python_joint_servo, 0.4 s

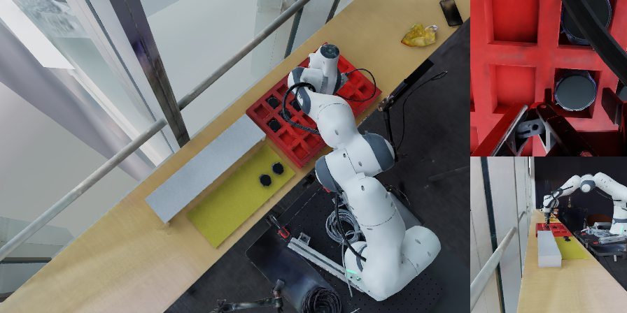R joints -5 57 -33 -80 37 128 -52, 633 -356 48, 0 0 -100, -8 100 0, 57. Camera 341 362 1466, 20 -19 -96, -67 -74 1
arm.servo_j([-0.079, 1.002, -0.575, -1.396, 0.639, 2.237, -0.916])
arm.gripper.move(0.057)

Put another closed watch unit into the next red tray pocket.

arm.servo_j([-0.076, 0.994, -0.579, -1.399, 0.636, 2.231, -0.910])
arm.gripper.move(0.053)
